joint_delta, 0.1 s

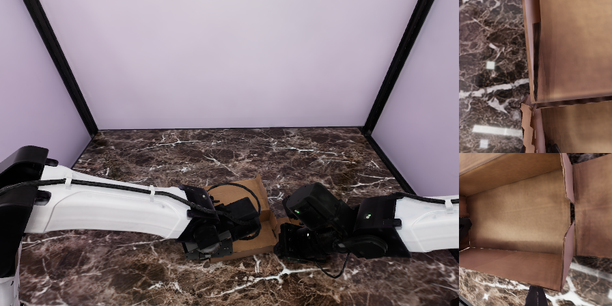R joints 62 84 41 -14 -1 57, 183 -105 54, 28 48 -83, 7 -88 -48, 0. L joints -68 118 80 -46 -24 -72, 214 57 24, 41 6 -91, 10 -99 -2, 14. Camera -87 1 580, 76 0 -65, 0 -100 -1

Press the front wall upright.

R500500500500499500500 L499501506494494498501
